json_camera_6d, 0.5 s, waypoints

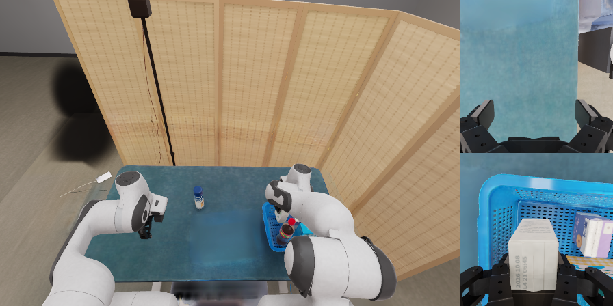R 274 293 1084, -6 71 71, 99 -6 14, 37. L -323 304 882, -3 69 72, -4 72 -70, 85. Camera 1155, 3 -69 -72
{"right": {"position": [0.274, 0.293, 1.084], "rotation": [-0.135, -0.706, 0.696, 0.989, -0.056, 0.135], "gripper": 0.037}, "left": {"position": [-0.323, 0.304, 0.882], "rotation": [0.999, 0.049, -0.001, -0.036, 0.718, -0.696], "gripper": 0.085}}

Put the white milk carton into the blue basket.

{"right": {"position": [0.279, 0.335, 1.135], "rotation": [-0.070, -0.718, 0.692, 0.997, -0.022, 0.077], "gripper": 0.000}, "left": {"position": [-0.323, 0.304, 0.882], "rotation": [0.999, 0.048, 0.000, -0.035, 0.717, -0.696], "gripper": 0.085}}
